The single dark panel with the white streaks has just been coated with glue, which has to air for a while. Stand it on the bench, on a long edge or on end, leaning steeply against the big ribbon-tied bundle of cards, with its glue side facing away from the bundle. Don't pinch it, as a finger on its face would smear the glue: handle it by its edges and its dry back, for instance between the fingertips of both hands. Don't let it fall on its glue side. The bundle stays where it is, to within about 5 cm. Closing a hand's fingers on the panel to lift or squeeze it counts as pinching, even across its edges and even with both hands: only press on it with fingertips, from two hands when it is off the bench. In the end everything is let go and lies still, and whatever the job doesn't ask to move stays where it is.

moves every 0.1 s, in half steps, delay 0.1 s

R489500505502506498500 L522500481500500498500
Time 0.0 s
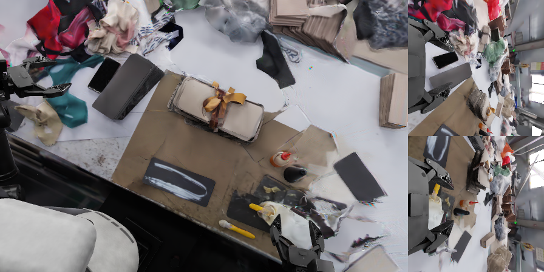C579 R568705227516558580598503479093e479697162 L380701348566557549558502418093e346694238

R477500511505512495500 L542498463500500496500
R460502517509518495500e424500471 L573500435499502492500
R452502520509522493500e417482412 L589502419497500490500
R438510518505522495500 L598506411497500490500e518496415
R433512516506520497500 L596506412497502490500e509488412
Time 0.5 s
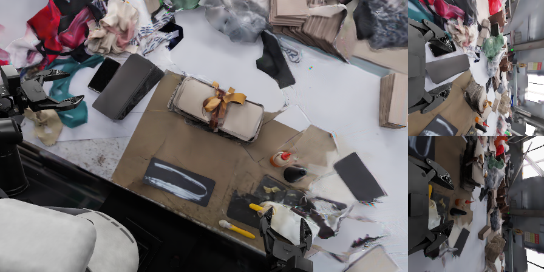C579 R560705232534550580592500461093e466695154 L398701333569553549559498419093e351694226

R432512518504520501500e438454409 L593516406495500493500
R432512517503520506500 L595518408495498493500
R428510521501516512500 L597526403491496493500
R428512523502516518500 L591534404488494498500
R427508527503514526500e496490486 L589540404484490498500
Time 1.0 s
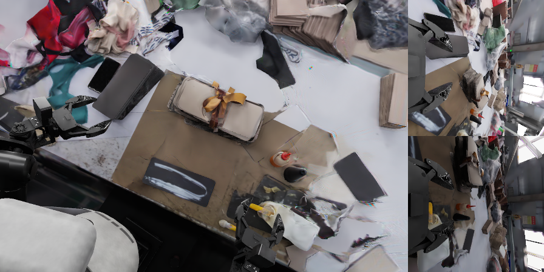C579 R544707237546550574582508444093e454687139 L420707312568553550563492423093e350688206

R423510526502510534500 L591542406484488498500e486470455
R434506524507506537500 L580546414480486500500
R447502525511506539500e524512511 L571546421478486501500
R454514518512504545500 L562546432474486503500
R450520518514502549500 L554556435470484506500
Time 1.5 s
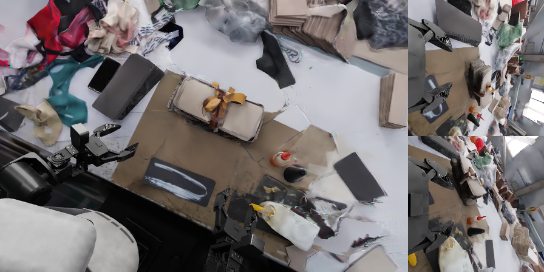C579 R524710244528559576570541442093e458689140 L437720292559564549575480437093e351685201

R454530520512498547500e527506505 L544554450471484508500
R450542520506492548500e543502493 L536560451467484510500
R448560521489482542500 L524564463467486514500
R446572521478470535500 L521566459464490515500
R450572520470464520500e648484492 L514560466467496514500e527526553
